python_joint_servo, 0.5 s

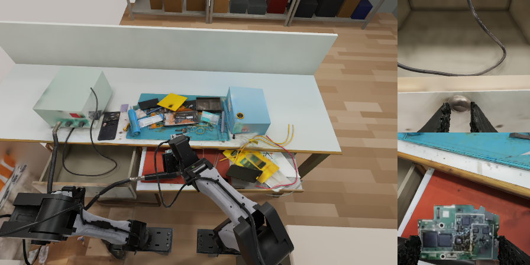R joints 37 72 43 -18 -2 19, 275 60 121, 52 43 -74, 38 -89 -25, 66. L joints 89 115 47 -21 67 89, 163 427 14, 92 -2 -39, -3 -100 0, 19. Camera -85 -36 874, 54 0 -84, 3 -100 2
right.servo_j([0.643, 1.257, 0.742, -0.308, -0.036, 0.332])
right.gripper.move(0.066)
left.servo_j([1.550, 2.012, 0.827, -0.371, 1.163, 1.562])
left.gripper.move(0.019)

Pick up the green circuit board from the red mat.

right.servo_j([0.644, 1.263, 0.754, -0.314, -0.032, 0.336])
right.gripper.move(0.049)
left.servo_j([1.592, 2.033, 0.834, -0.434, 1.207, 1.632])
left.gripper.move(0.000)
